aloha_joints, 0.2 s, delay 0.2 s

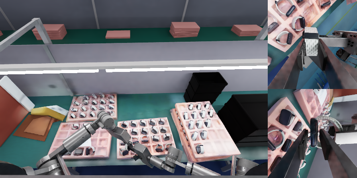R joints 107 -81 -141 -65 -6 18 -66, 372 26 187, 52 69 -50, 30 40 87, 21. L joints 64 98 -59 -64 -30 83 -15, 390 52 222, -21 -46 -86, -49 -71 50, 19. Torso joints 340. Base. Camera 60 2 1116, 69 1 -73, 0 -100 0
[1.120, 1.703, -1.022, -1.125, -0.528, 1.456, -0.263, 0.20, 1.866, -1.415, -2.462, -1.138, -0.097, 0.317, -1.150, 0.22, 0.340, 0.000, 0.000, 0.000]

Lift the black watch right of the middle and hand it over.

[1.112, 1.668, -1.024, -1.138, -0.543, 1.481, -0.213, 0.07, 1.804, -1.370, -2.423, -1.294, -0.075, 0.450, -1.158, 0.34, 0.340, 0.000, 0.000, 0.001]
